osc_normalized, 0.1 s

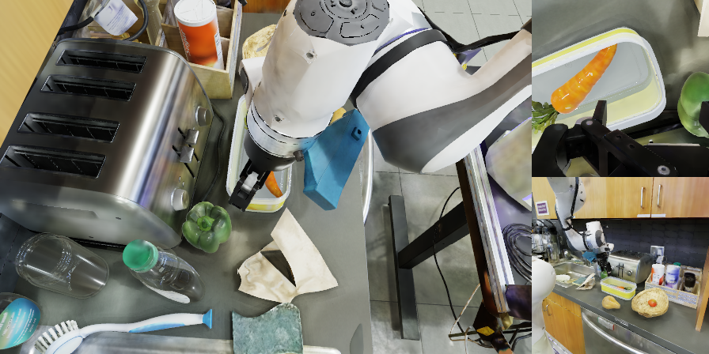R 533 124 111, 24 -6 -97, 39 92 4, 87. Camera 497 376 607, 3 -46 -89, -100 -7 0

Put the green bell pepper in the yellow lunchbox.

[0.034, 0.042, 0.009, -0.004, -0.012, 0.100, -0.99]
